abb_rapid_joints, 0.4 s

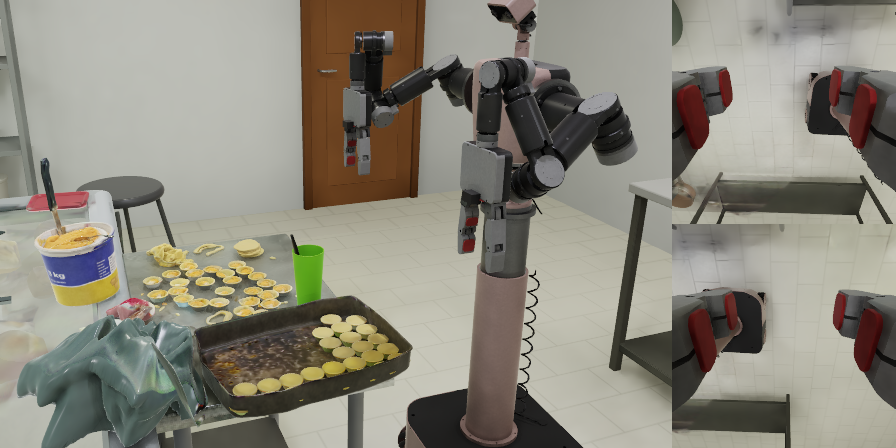R joints -33 74 -116 117 72 -146 -112, 339 -409 207, 0 2 -100, 3 -100 -2, 105. L joints -148 -72 117 -116 -72 148 -72, 339 435 215, 1 3 -100, 1 -100 -3, 105. Torso joints 177. Base. Camera 1112 1756 845, -29 -89 -34, -95 31 0
T_ROB_R: MoveAbsJ [-33.5,73.8,-116.3,116.6,72.1,-146.3,-112.1], vmax, fine, tool0;
T_ROB_R: g_MoveTo 105.1;
T_ROB_L: MoveAbsJ [-148.2,-71.9,116.6,-115.6,-72.2,147.9,-71.7], vmax, fine, tool0;
T_ROB_L: g_MoveTo 105.3;
Set_torso [177.0];
Set_base [0.0,0.0,0.0];

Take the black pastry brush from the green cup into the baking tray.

T_ROB_R: g_MoveTo 106.0;
T_ROB_L: g_MoveTo 106.0;
Set_base [19.7,-6.7,0.1];
